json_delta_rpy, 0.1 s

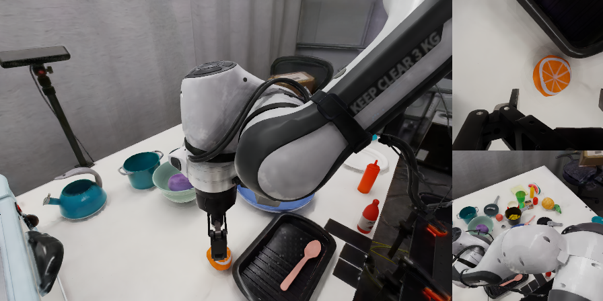R 528 361 91, 0 1 -100, -71 70 1, 85. Camera 317 569 496, 56 -63 -53, -76 -65 -2

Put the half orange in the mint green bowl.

{"arm": {"position": {"x": 0.1, "y": 0.2, "z": -12.4}, "grip": 0.95}}
